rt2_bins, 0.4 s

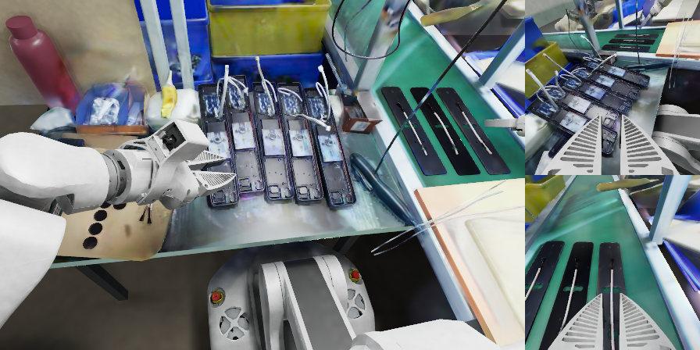R 547 -620 78, 68 -4 -73, -5 -100 0, 25. L 382 191 212, 44 -60 -67, -88 -42 -20, 30. Camera 35 212 706, 54 -16 -82, -17 -98 7

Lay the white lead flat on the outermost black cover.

0 102 139 182 128 121 139 200 128 128 128 128 128 128 188
